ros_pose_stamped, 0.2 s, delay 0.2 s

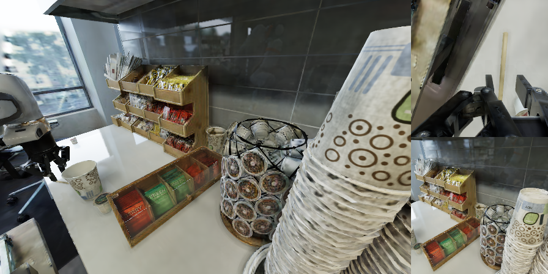R 266 209 44, -1 -1 -100, 91 41 -2, 33. Camera 251 -486 414, 70 53 -47, 59 -81 -2
pose: {position: {x: 0.2658, y: 0.2085, z: 0.0440}, orientation: {x: -0.543, y: -0.840, z: 0.010, w: 0.003}}
gripper: {position: 0.0327}

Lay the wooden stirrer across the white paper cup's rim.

pose: {position: {x: 0.2702, y: 0.2062, z: 0.0270}, orientation: {x: -0.543, y: -0.840, z: 0.001, w: -0.001}}
gripper: {position: 0.0319}
